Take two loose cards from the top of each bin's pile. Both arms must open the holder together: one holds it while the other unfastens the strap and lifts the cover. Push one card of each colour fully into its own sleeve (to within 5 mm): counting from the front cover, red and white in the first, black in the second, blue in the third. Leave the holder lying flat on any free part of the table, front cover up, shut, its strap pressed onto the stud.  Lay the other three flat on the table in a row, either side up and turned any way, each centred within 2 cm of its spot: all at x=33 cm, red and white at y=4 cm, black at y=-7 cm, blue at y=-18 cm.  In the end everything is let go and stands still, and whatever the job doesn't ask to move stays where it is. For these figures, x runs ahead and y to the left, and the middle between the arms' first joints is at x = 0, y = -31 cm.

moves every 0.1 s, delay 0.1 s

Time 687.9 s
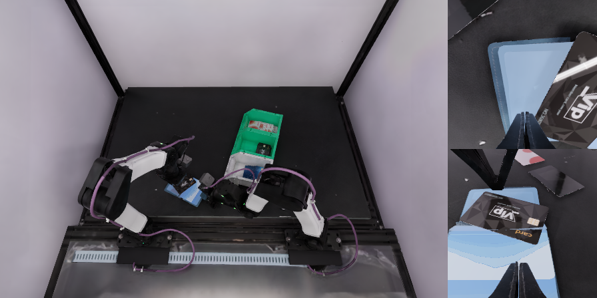C559 R471733348421544543548501588000 L444733355491599505584510447000

L495508497498496501500
L495506496498496501500
L495506496498496501500
L494506495498496501500
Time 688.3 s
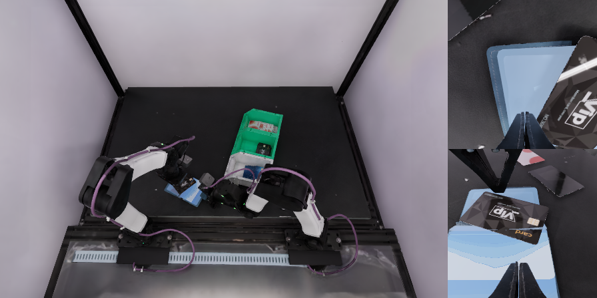C559 R471733348421544543548501588000 L444734356491599505584510447000

L495506496498496501500
L496504497499497501500
L499501499
hold
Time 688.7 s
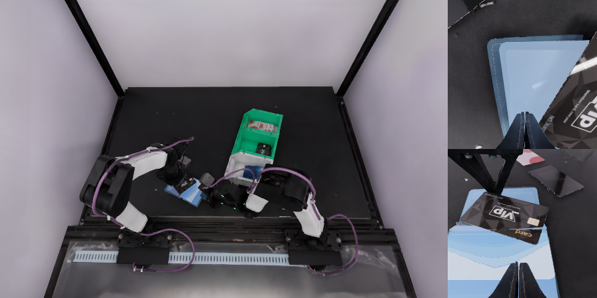C559 R471733348421544543548501588000 L442735355490599504586510450000

hold
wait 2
L504499499500501499500
L508499497
L512499495499501498500
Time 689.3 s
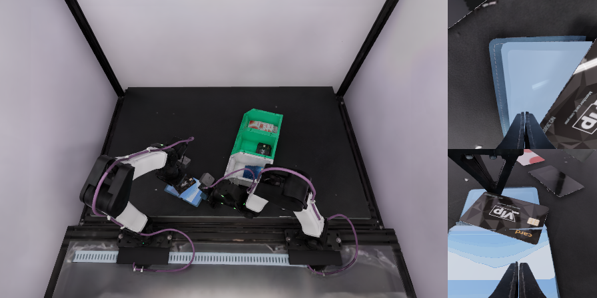C559 R471733348421544543548501588000 L442735355490599504587511451000

L514500494
L517500493499501497500
L517499492498501497500
L518499492498500497500
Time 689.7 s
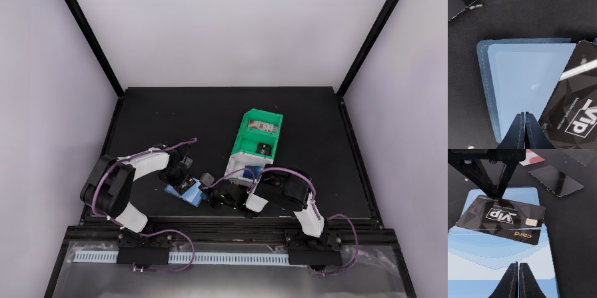C559 R471733348421544543548501588000 L445735354490599504586511451000

L518499492498500497500
L519499491497500495500
L520499491496500493500
L519499492495500492500
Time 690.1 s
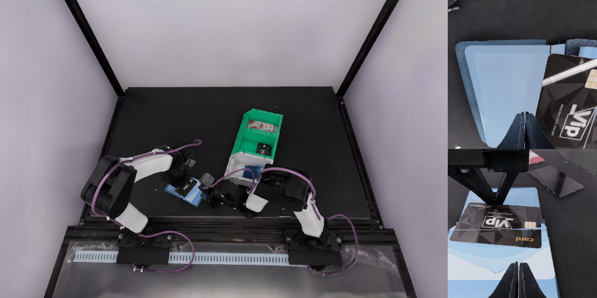C559 R471733348421544543548501588000 L448735352492600504587509451000

L519499492495501492500
L519499493495501493500
L520499493495502493500
L520498493495502492500
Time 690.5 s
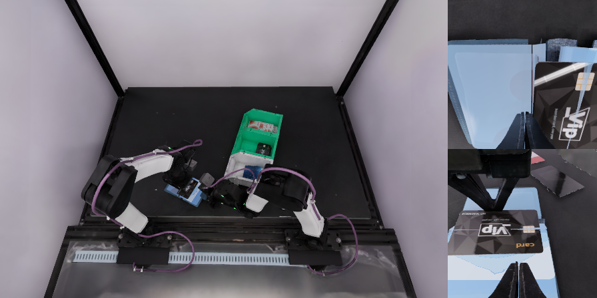C559 R471733348421544543548501588000 L451736351495600501588505452000

L520497494496502492500
L518496496497502493500
L516496497497502494500
L515496497498502494500
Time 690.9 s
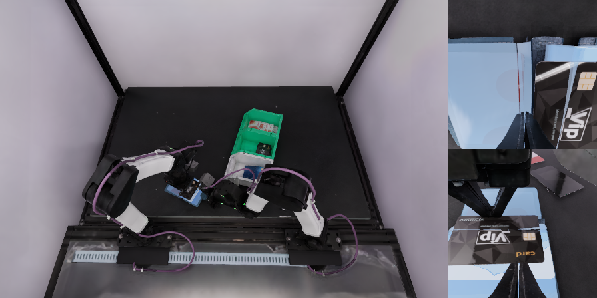C559 R471733348421544543548501588000 L452736350497600499588502452000

L515496498498502494500
L514496498498502495500
L513496499498502495500
L512496499498502495500
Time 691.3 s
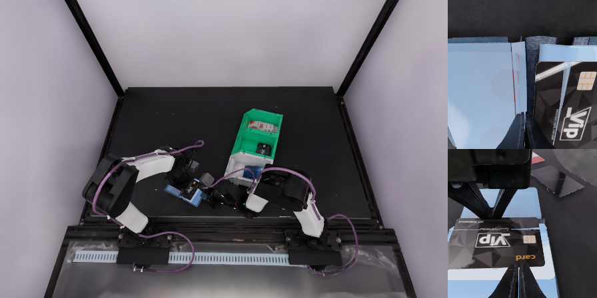C559 R471733348421544543548501588000 L453736349498600499587501451000

L510497499498501496500
L508498499499501497500
L505499499
L503499499
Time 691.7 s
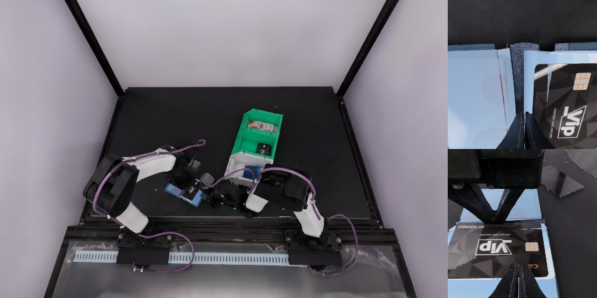C559 R471733348421544543548501588000 L455735349501600498587498451000

hold
hold
hold
L498500501
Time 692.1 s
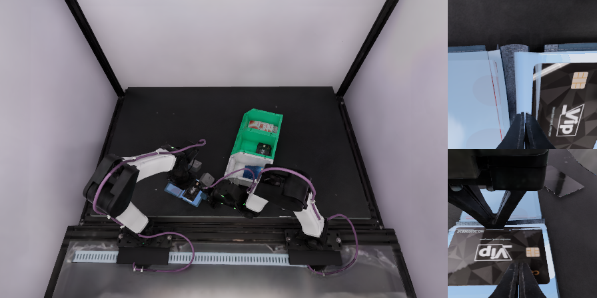C559 R471733348421544543548501588000 L456735349503600497587496450000

L498500501
L498500501
L498500501
L498500501
L498500501
L498500501
L498500501
L498500501
L498500501
L498500501
L496493501
L494486501
R499497499 L492478498
R499494500 L489472495
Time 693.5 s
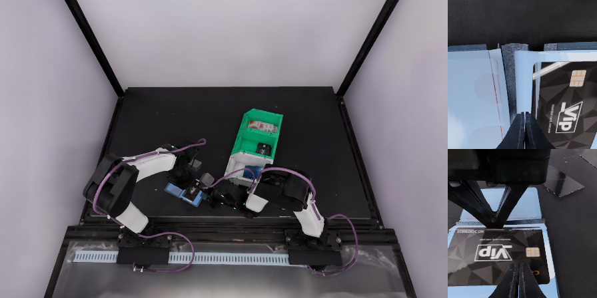C559 R471733348421544543548501588000 L456733349502600496587496451000

R502489498 L492476491501500501517
R506485497500500499500 L495484488501500502517
R518484490498500497500 L498494486500500503532
R526482486498500496500 L500499487500500503519
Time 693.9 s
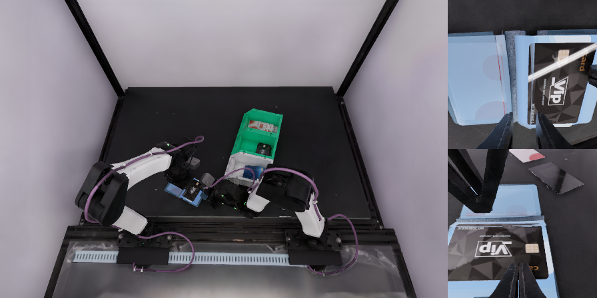C559 R474734347424549542548501587000 L456727347503600498587496450023

R524479487499500499500 L500500489501499503512
R515471491501500503500 L498501491501498503519
R505464495502500508500 L497501491501498503518
R501462496503500509500 L496502492500498502511
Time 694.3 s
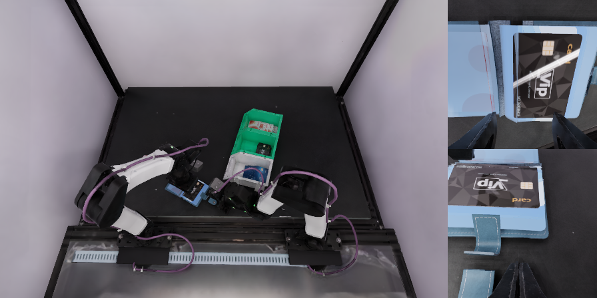C559 R487737342431561539549499587000 L458727345502600498586497449052

R498462498503500510500 L495502492
R494461499504500512500 L494503492
R490461501504500513500 L494503492500499503500
R487460502505500514500 L493503492
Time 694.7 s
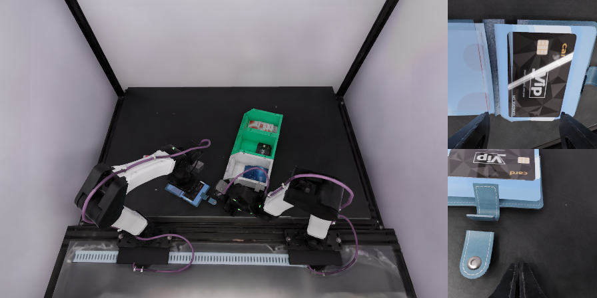C559 R492737339435566537549499587000 L459727344502600498587497450052

R482460504505500515500 L494503491501499503518
R480460505506500516500 L495504489501499503518
R478460506506500516500 L496504488501499503512
R477460506506500517500 L496503490501499503500
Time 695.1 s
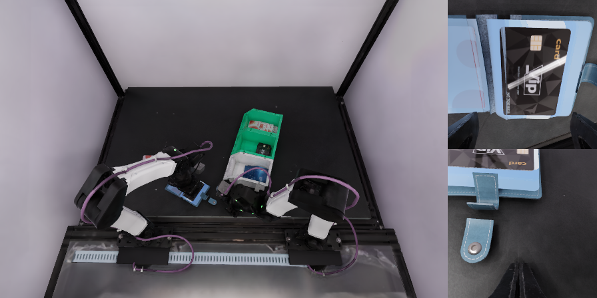C559 R493737339436567537549499587000 L460727342501600499586499449070

R477460506506500517500 L494503494500498503500
R477460506506500517500 L492503496
R478461506506500516500 L491503497
R480466506506500514500 L491503497
